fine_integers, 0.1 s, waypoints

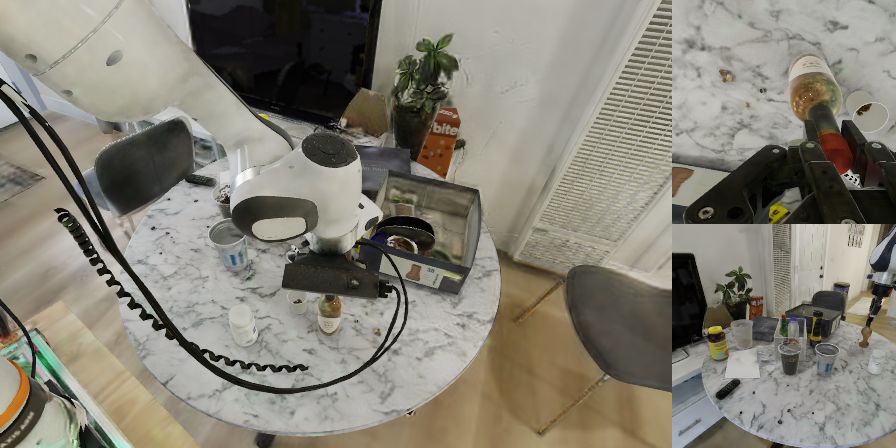R 469 -218 180, 10 6 -99, -47 88 1, 23. Camera 128 -468 762, 59 41 -70, 59 -81 2
46896,-21776,17959,-7399,29371,518,2330

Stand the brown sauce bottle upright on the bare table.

48484,-22218,16607,-7388,29044,275,3
